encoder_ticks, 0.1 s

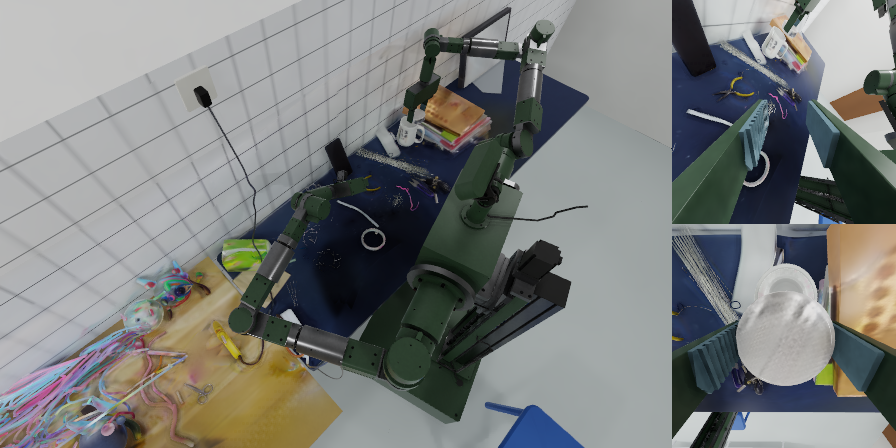R joints 44 21 -39 -98 105 91 40, 355 -579 168, 1 0 -100, -27 -96 0, 70. L joints 2 77 -15 -102 -111 47 -23, 354 -88 252, -22 -84 -50, -77 -16 61, 36. Camera 51 574 1162, 27 -45 -85, -86 -51 0
2554,2290,1606,931,3241,3084,2504,70,2066,2929,1879,892,788,2583,1784,36

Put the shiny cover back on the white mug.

2549,2291,1606,934,3239,3080,2502,29,2066,2929,1879,892,788,2583,1784,36
